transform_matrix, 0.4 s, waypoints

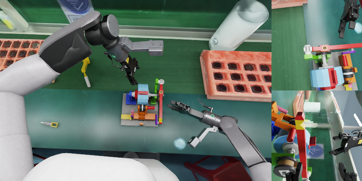R 302 -191 204, 36 93 0, -2 1 100, 69. L 416 -24 270, -8 -37 -93, -99 10 4, 70. Camera 142 -32 841, 33 1 -94, 4 -100 0
right matrix: -0.933 -0.023 0.359 0.302 0.359 0.006 0.933 -0.191 -0.024 1.000 0.002 0.204; gripper: 0.069
left matrix: -0.078 -0.994 -0.080 0.416 -0.923 0.103 -0.370 -0.024 0.376 0.045 -0.926 0.270; gripper: 0.070

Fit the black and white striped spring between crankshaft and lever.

right matrix: -0.933 -0.018 0.361 0.303 0.361 0.002 0.933 -0.190 -0.018 1.000 0.005 0.203; gripper: 0.070
left matrix: 0.020 -0.985 -0.173 0.394 -0.804 0.087 -0.589 -0.017 0.595 0.151 -0.789 0.259
